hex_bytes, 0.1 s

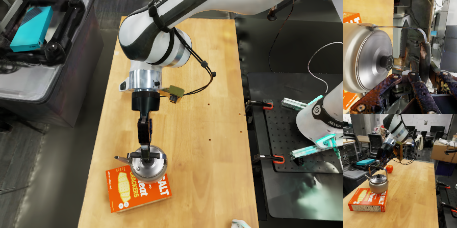R -70 573 166, 0 42 -91, 2 -91 -42, 18. Camera 809, 0 90 45, 100 0 0

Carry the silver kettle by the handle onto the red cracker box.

7CF81A8407F982C7EBFFC
